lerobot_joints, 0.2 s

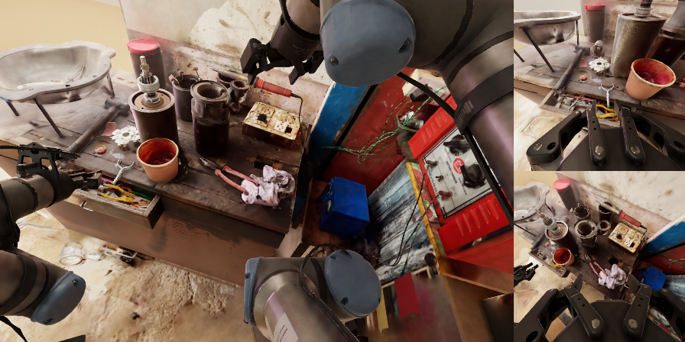R joints 77 -125 113 -105 -83 -12, 376 -225 412, 47 2 -88, 0 -100 -2, 87. L joints 54 -77 159 -222 -77 -12, 449 220 106, 74 -25 -62, -31 -95 1, 38. Camera -49 -31 666, 58 -29 -76, -28 -95 14
{"right_j1.pos": 76.9, "right_j2.pos": -124.9, "right_j3.pos": 112.8, "right_j4.pos": -105.2, "right_j5.pos": -82.7, "right_j6.pos": -12.1, "right_grip.pos": 99, "left_j1.pos": 54.5, "left_j2.pos": -77.3, "left_j3.pos": 158.7, "left_j4.pos": -221.8, "left_j5.pos": -76.8, "left_j6.pos": -12.2, "left_grip.pos": 44}

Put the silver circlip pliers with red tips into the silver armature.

{"right_j1.pos": 76.9, "right_j2.pos": -124.9, "right_j3.pos": 112.8, "right_j4.pos": -105.2, "right_j5.pos": -82.7, "right_j6.pos": -12.1, "right_grip.pos": 99, "left_j1.pos": 53.9, "left_j2.pos": -71.4, "left_j3.pos": 158.8, "left_j4.pos": -228.7, "left_j5.pos": -76.4, "left_j6.pos": -11.7, "left_grip.pos": 37}
